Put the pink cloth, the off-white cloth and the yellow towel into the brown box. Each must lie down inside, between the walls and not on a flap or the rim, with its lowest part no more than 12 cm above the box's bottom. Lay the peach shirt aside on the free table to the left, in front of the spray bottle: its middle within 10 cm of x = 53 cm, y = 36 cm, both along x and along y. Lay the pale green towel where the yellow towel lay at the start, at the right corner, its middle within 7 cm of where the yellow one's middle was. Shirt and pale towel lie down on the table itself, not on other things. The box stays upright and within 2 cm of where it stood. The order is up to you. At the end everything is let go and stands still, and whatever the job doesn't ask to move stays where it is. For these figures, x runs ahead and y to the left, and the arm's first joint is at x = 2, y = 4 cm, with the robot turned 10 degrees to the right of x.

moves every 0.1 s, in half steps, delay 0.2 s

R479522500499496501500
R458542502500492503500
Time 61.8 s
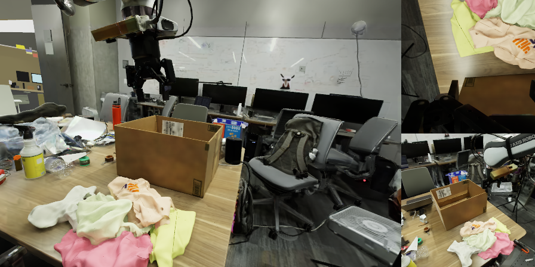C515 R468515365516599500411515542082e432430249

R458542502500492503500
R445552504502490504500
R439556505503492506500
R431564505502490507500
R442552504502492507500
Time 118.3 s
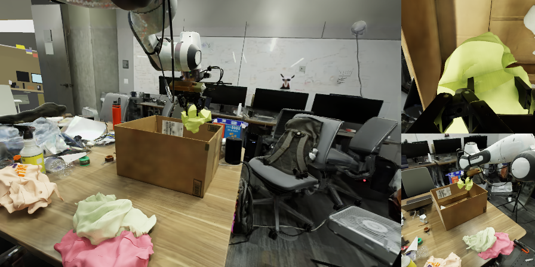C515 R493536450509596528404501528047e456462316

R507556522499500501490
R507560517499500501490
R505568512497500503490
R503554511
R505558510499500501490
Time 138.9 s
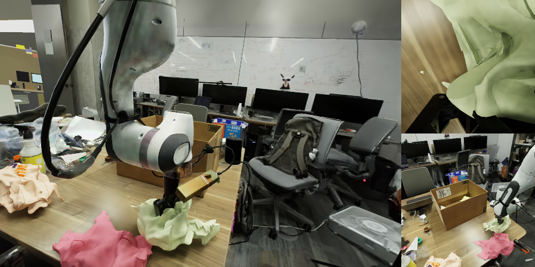C515 R488606356502600502434503425054e461447297

R492516479
R492516479
R492516479
R492516479
R492516479
R493516478
R493516478
R493516478
R492516479
R492516479
R492486479
R493456478
R493410478494502503500
R490366478496502504500
R479332473497496503500
R477360471499494504500
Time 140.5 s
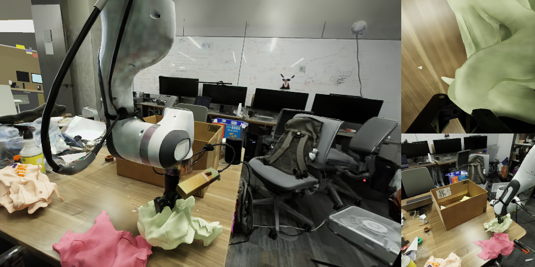C515 R488602356502600501434502425054e459445294

R464356459497488503500
R439394445497478503500
R417420436499470504500
R407442433499466504500
R398464427499462504500
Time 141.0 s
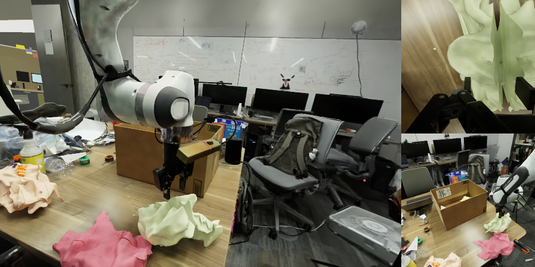C515 R486580356502600501437502422054e449435279

R395478425497458503500
R403486429497460503500
R401490430500460503500
R404492433501460501500
R410492438501460501500
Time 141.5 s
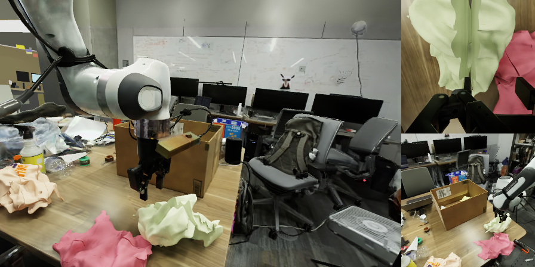C515 R470577348501600499456500410054e439431270

R410494438503460500495
R413494438504460501495
R419494441504462501495
R442492451504472501500
R454492456506476500500
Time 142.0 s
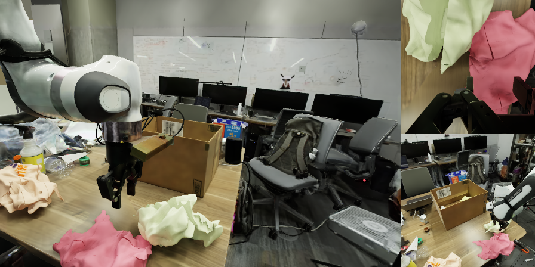C515 R453579340500600498478498403049e434430263

R461492460506478500500
R464494462504480501500
R466494464503482500500
R471494469503484500500
R476494470503486500500
